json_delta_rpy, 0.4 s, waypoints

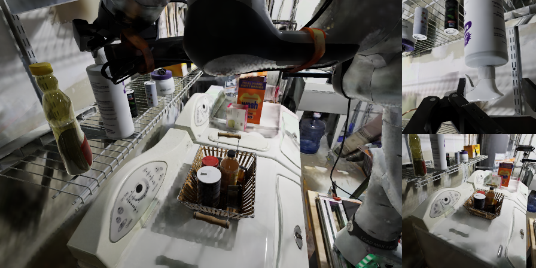R 728 151 563, 69 -47 -55, 56 83 -1, 66. Camera 412 538 650, 24 -80 -54, -96 -29 0

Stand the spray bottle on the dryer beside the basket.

{"arm": {"position": {"x": 10.6, "y": -3.2, "z": -2.7}, "rotation": {"roll": 0.9, "pitch": 0.3, "yaw": -0.8}, "grip": 0.79}}
